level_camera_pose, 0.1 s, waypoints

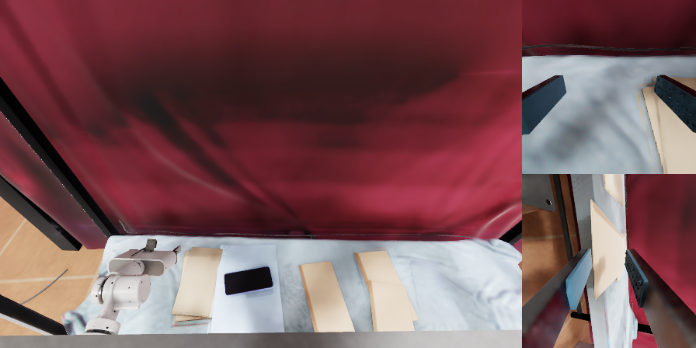R 380 836 90, -18 27 95, 8 -95 29, 34. L -349 793 435, 3 71 71, 100 0 -4, 94. Base. Camera 865, -1 70 71, 100 1 0
R595709273482527595508405529034 L413698359503571571600500496094 B500500500

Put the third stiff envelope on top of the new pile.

R595710272483526595507404527035 B500500501
